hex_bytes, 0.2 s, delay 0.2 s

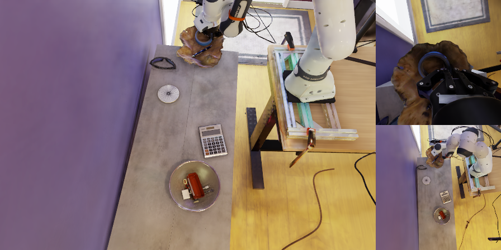R 133 1017 1063, 8 95 30, 97 0 -24, 12. Camera 1058, 1 89 46, 100 -1 0

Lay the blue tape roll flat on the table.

84A8076D98046F6813FF9
